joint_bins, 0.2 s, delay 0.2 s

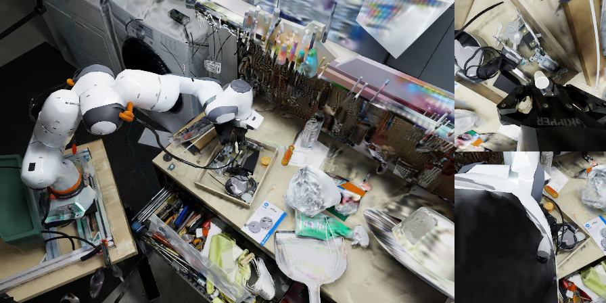R joints -21 33 16 -94 -11 128 5, 683 -92 52, 1 0 -100, 13 99 0, 39. Camera 305 -857 1227, 22 53 -82, 92 -39 0

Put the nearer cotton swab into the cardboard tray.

127 123 129 131 130 120 127 130
